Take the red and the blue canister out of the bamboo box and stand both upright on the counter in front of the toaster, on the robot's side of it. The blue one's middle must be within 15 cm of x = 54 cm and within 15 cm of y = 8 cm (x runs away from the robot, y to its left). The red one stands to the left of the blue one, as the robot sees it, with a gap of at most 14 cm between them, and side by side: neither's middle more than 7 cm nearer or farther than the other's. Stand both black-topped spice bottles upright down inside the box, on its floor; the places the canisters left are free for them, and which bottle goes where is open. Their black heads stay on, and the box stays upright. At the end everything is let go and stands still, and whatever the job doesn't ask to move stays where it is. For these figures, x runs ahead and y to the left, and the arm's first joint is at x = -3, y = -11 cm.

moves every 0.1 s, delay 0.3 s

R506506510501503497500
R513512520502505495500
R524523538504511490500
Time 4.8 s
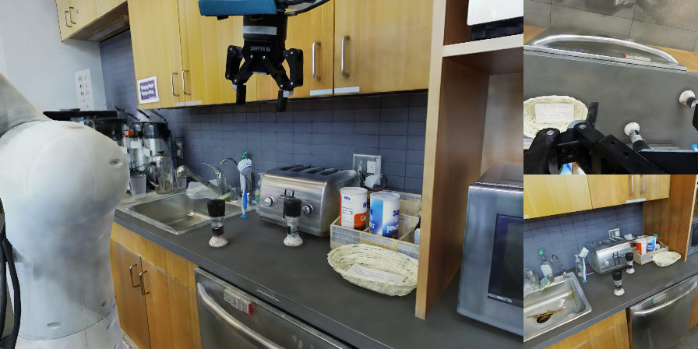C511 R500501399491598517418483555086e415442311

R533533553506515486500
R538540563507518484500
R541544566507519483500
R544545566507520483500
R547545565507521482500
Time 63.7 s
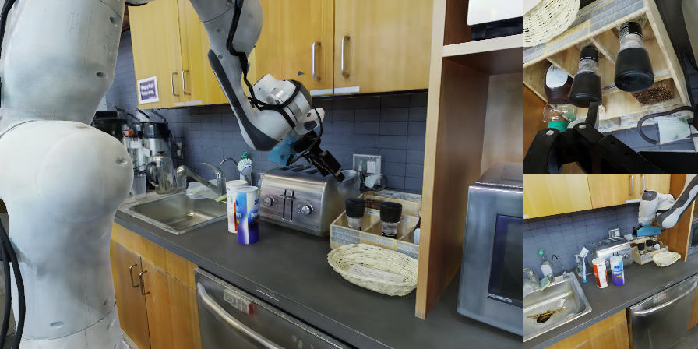C511 R553549472562577518472500596086e462443375

R501501503
R501501502
R501501502
R501501502
R501501502
R501501502
R501501502
R502501502
R502501502
R502500502
R501500502
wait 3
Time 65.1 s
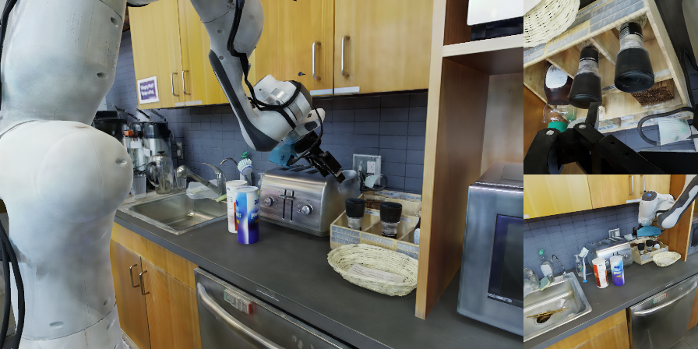C511 R553549473562577518472500596086e463444375

hold
hold
hold
hold
hold
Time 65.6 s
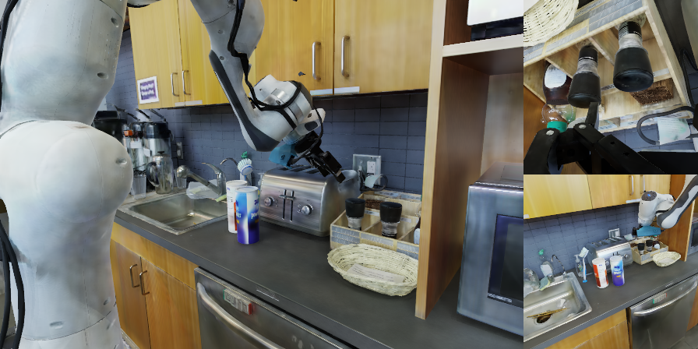C511 R553549473562577518472500596086e463444375

hold
hold
hold
hold
hold
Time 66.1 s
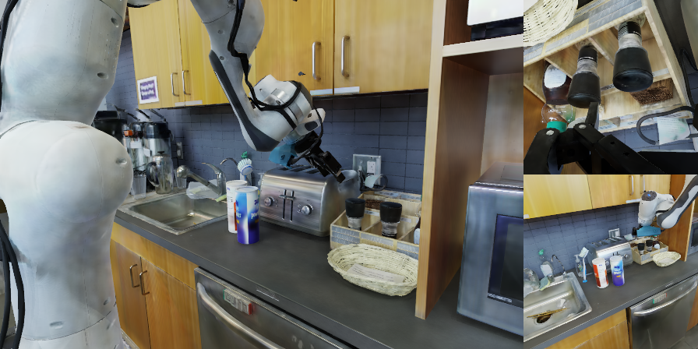C511 R553549473561577518472500596086e463444375

hold
hold
hold
hold
hold
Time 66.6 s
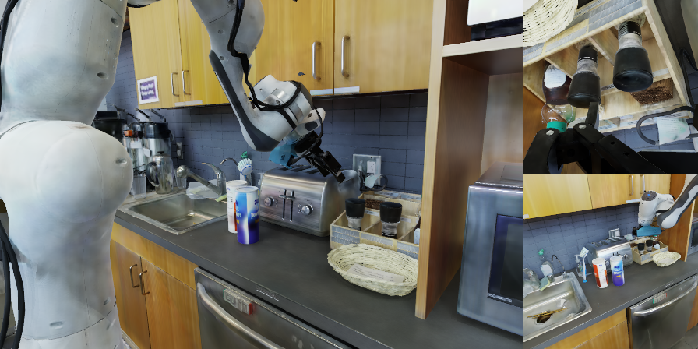C511 R553549473561577518472500596086e463444375

done
